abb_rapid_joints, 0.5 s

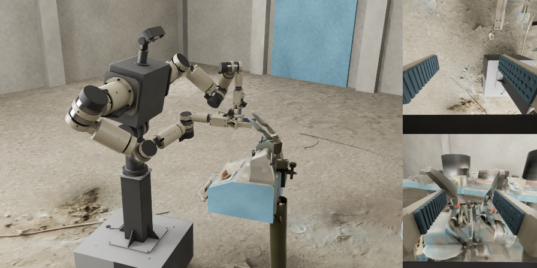R joints 152 -117 26 57 -50 -70 -102, 597 -80 1071, 100 1 0, 1 -100 0, 62. L joints -143 -68 123 -117 -54 132 -57, 384 448 900, 0 0 -100, 1 -100 0, 76. Camera 983 -1730 1634, -33 88 -34, 94 35 0
T_ROB_R: MoveAbsJ [152.4,-116.7,25.7,57.2,-49.8,-70.3,-101.7], vmax, fine, tool0;
T_ROB_R: g_MoveTo 62.4;
T_ROB_L: MoveAbsJ [-142.7,-67.5,123.2,-116.8,-53.8,131.5,-56.7], vmax, fine, tool0;
T_ROB_L: g_MoveTo 75.6;

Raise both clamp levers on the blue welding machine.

T_ROB_R: MoveAbsJ [156.0,-116.4,24.8,56.6,-46.0,-71.0,-101.7], vmax, fine, tool0;
T_ROB_R: g_MoveTo 60.9;
